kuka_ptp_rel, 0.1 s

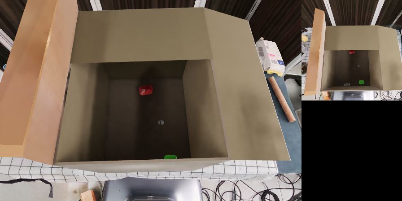R joints 27 -16 -5 -81 -111 79 49, 352 -443 418, 13 40 -91, 86 42 30, 106, tips -18 63 141, -23 159 140, -27 81 82, -41 81 70, -57 80 61. L joints -61 -2 -37 -88 155 13 -115, 488 231 661, 42 -27 -87, 83 -28 49, 103, tips -17 61 142, -10 153 146, 9 80 89, 27 80 84, 43 78 76. Camera 207 -32 882, 40 1 -92, -2 -100 -2

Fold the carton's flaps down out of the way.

R: PTP_REL {A1 0.64, A2 0.29, A3 0.07, A4 0.35, A5 -0.57, A6 -0.29, A7 0.78}
L: PTP_REL {A1 -12.40, A2 -0.50, A3 11.64, A4 0.96, A5 2.87, A6 0.60, A7 -3.04}
